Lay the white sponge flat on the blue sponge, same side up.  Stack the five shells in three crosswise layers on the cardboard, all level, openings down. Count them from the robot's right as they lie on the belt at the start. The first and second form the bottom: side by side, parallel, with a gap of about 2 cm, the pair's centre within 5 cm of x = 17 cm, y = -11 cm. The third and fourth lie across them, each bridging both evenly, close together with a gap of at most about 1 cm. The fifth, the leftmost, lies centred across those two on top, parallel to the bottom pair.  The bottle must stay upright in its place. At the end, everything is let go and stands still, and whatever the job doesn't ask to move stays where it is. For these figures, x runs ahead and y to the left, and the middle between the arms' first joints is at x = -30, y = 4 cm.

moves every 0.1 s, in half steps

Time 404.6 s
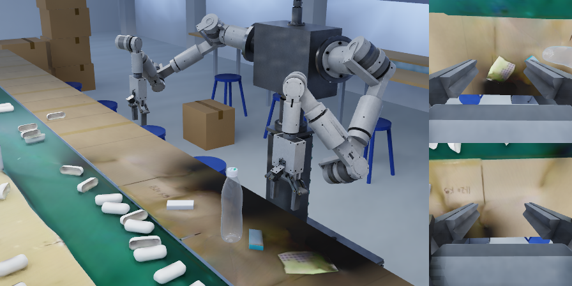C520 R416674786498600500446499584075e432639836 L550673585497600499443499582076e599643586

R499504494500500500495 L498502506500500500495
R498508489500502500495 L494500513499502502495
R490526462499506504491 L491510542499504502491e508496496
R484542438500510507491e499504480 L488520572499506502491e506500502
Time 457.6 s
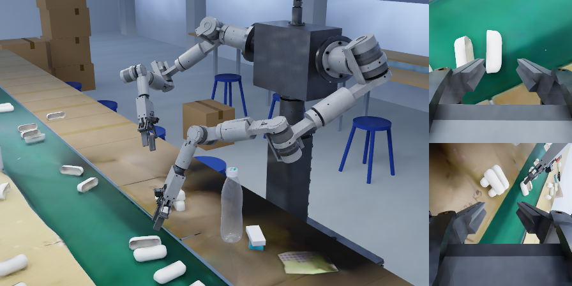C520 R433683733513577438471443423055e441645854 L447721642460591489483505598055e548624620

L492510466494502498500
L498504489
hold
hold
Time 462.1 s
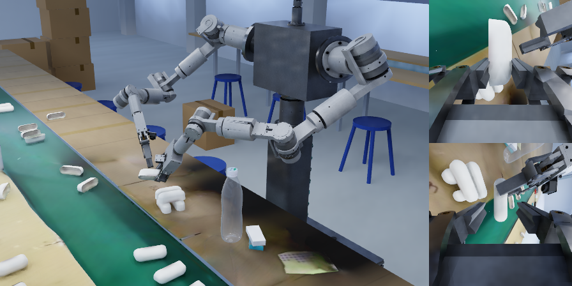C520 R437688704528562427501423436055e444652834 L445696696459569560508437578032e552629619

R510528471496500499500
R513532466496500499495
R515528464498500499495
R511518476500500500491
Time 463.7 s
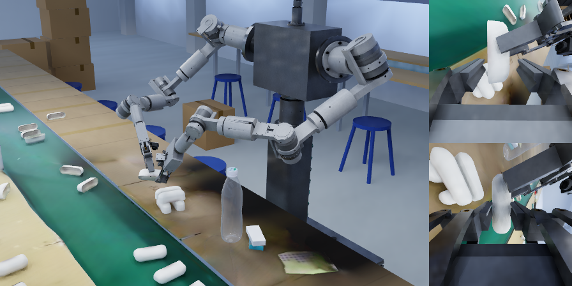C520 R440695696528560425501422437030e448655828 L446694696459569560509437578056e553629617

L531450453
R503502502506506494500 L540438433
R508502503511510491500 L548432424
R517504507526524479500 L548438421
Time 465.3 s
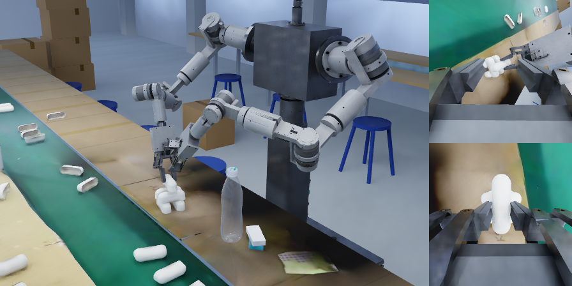C520 R455705703514594468408500462030e453652799 L460674674459569560508437578056e566625593

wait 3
R500502500
R500502500501498503500
R500506500
R500512500501500503500
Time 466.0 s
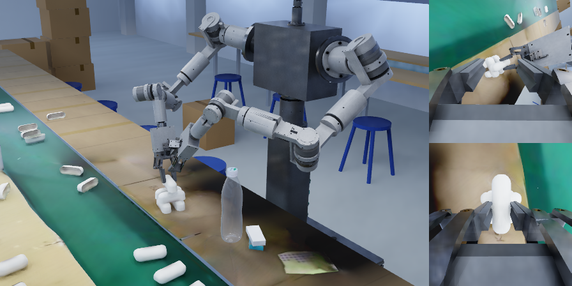C520 R455706703513594468408499461030e453653799 L460674674459569560508438578056e566625593

R500514500
R502516501
R500510500
R500506500
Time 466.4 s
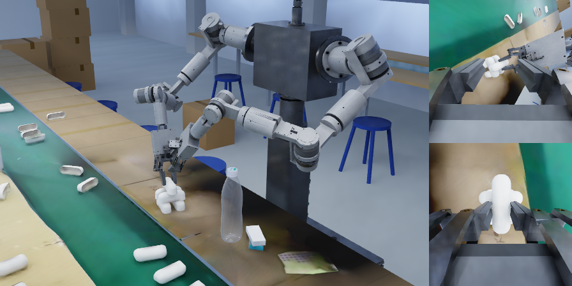C520 R455708703512594468408499462030e454653800 L460674674459569560508438578056e566625593

R500504500500498500516
R500502500500498500516
R500492500499500502512
R500484500
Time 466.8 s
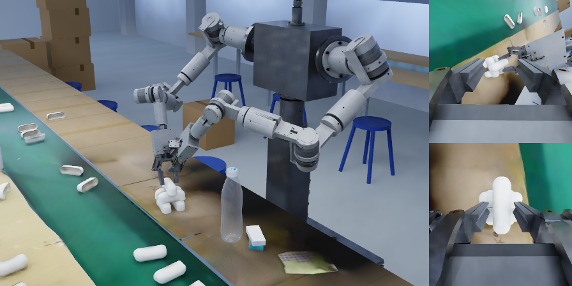C520 R455708702512594468408498461044e454653800 L460674674459569560508438578056e566625593

R499462502
R498444503
R486444522
R472450542
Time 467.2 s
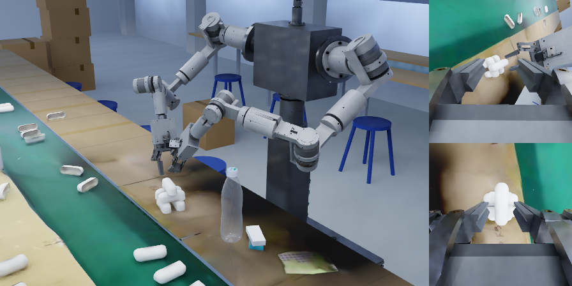C520 R454697705512594467408498461044e449650800 L460674674459569560508437578056e566625593

R452450569
R439446587
R446456577
R461468558
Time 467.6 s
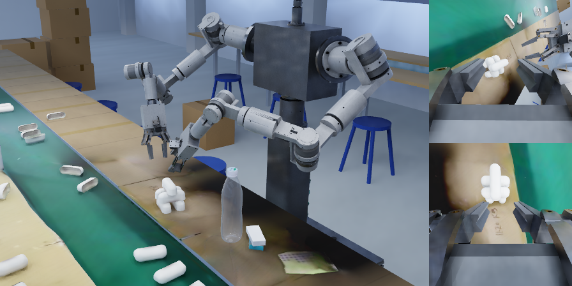C520 R443687721512594467408498461044e442647809 L460674674459569560508438578056e566625593

R480484530
R492496512
hold
hold
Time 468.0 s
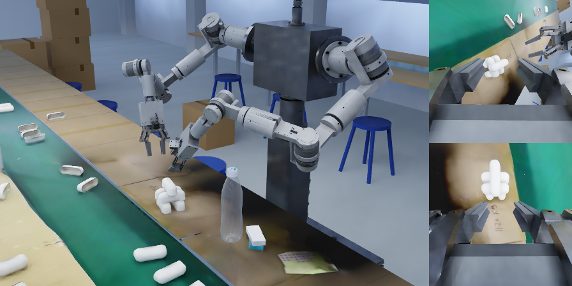C520 R441686723512594468408498461044e440647811 L460674674459569560508438578056e566625593

hold
hold
hold
hold
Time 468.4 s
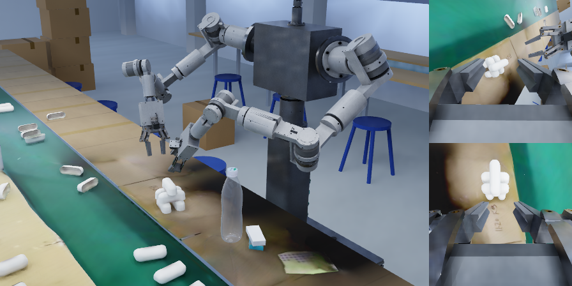C520 R441686723512594468408498461044e440647812 L460674674459569560508438578056e566625593

hold
hold
hold
hold
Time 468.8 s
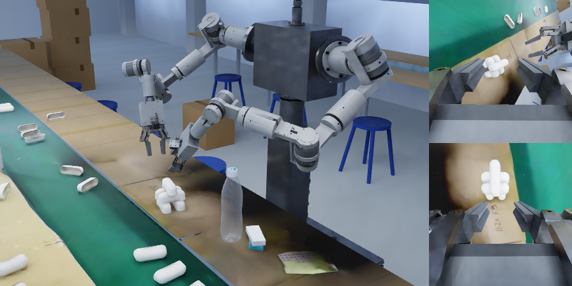C520 R441686723512594468408498461044e440647812 L460674674459569560508438578056e566625593

hold
hold
hold
hold
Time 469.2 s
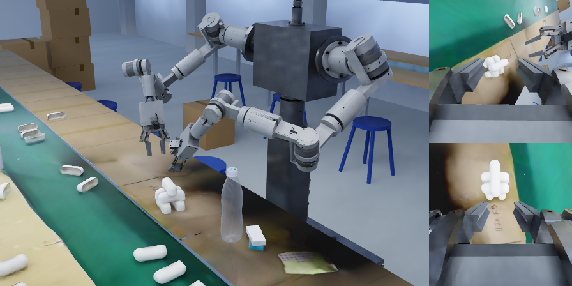C520 R441686723512594468408498461044e440647812 L460674674459569560508438578056e566625593

done
